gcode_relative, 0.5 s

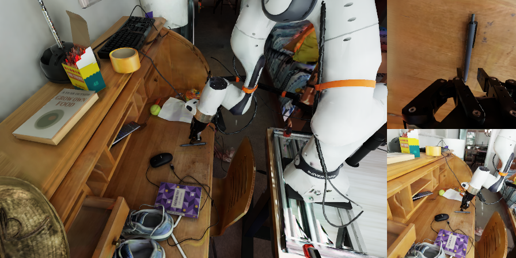R 465 -151 217, 29 4 -95, -33 94 -6, 32. Camera 327 443 925, 15 -68 -72, -98 -21 0

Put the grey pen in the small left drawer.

G91 G1 X0.0 Y0.0 Z0.0 A0.0 B0.0 C0.0 S32.3
